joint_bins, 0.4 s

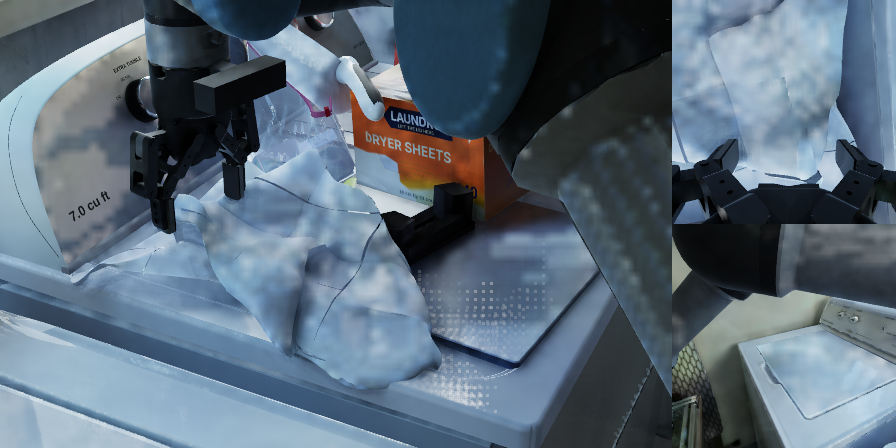R joints -211 -37 49 -102 -90 -200, 775 -302 84, -1 1 -100, 17 98 1, 85. Camera 205 435 567, 43 -76 -48, -87 -49 0

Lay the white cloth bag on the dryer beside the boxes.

128 125 122 137 128 128 255
